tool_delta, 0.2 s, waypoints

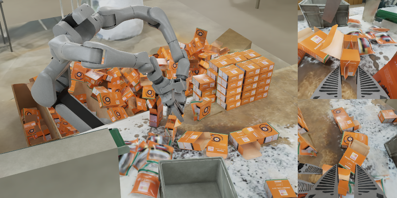R 165 1090 1441, 49 87 -2, -4 0 -100, 51. L 134 1212 1546, -20 67 -71, -98 -7 21, 48. Camera 1270, 0 56 83, 100 0 0

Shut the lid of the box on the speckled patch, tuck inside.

R502501504500498500499 L500500500500500500499
